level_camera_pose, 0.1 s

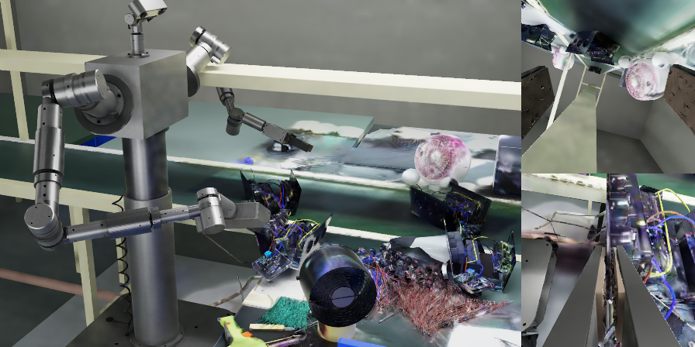R -13 722 1536, 38 61 69, 92 -20 -34, 3. L 171 675 2124, 88 35 -32, 22 30 93, 78. Camera 857, 0 34 94, 100 0 0
R497681634538561569592480466003 L543669781588535468522530593078

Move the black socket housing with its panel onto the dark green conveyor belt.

R498677635539560570592479467000
